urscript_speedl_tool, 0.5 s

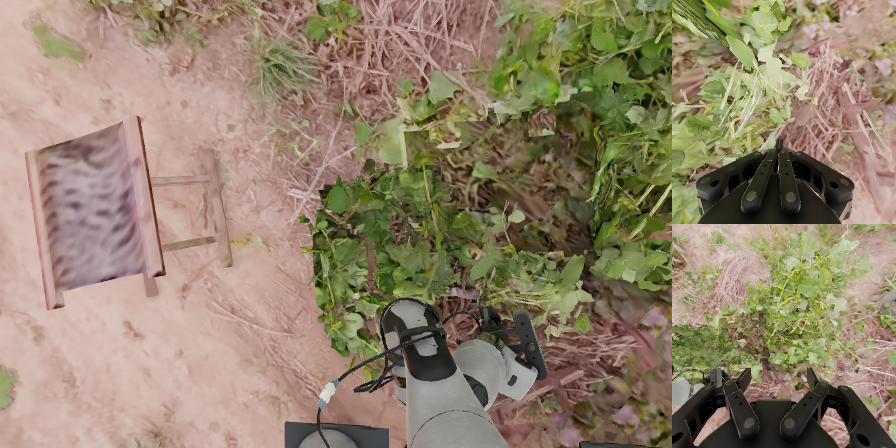R 496 513 -156, 3 88 47, 100 -4 2, 90. L 209 975 -219, 36 93 9, 30 -2 -95, 0. Camera 1033, -16 99 0, 99 16 0

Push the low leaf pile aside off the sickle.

speedl(in_tool([0.000, 0.000, 0.000, 0.00, 0.00, 0.00]), a=5) # right
rq_move(0) # right
speedl(in_tool([-0.090, -0.009, -0.053, 0.20, -0.25, -0.63]), a=5) # left
rq_move(254) # left
